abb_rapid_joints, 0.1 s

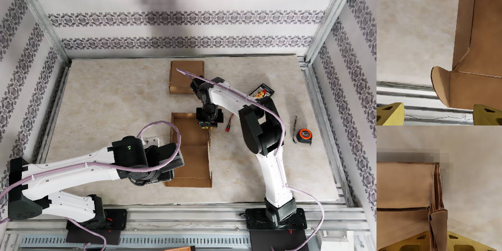R joints 30 127 98 -62 0 31, 357 -90 29, -1 -1 -100, -2 -100 1, 5. L joints -71 76 72 -77 -13 -80, 104 84 191, 27 -8 -96, 13 -98 12, 49. Camera -179 -23 966, 50 1 -87, 0 -100 -2
T_ROB_R: MoveAbsJ [29.8,127.0,97.7,-61.5,-0.4,31.0], vmax, fine, tool0;
T_ROB_R: g_MoveTo 5.3;
T_ROB_L: MoveAbsJ [-70.8,75.5,71.6,-76.6,-12.7,-80.3], vmax, fine, tool0;
T_ROB_L: g_MoveTo 49.2;

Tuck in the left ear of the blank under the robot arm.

T_ROB_R: g_MoveTo 0.0;
T_ROB_L: MoveAbsJ [-69.6,68.3,58.3,-63.2,-12.7,-85.3], vmax, fine, tool0;
T_ROB_L: g_MoveTo 49.7;
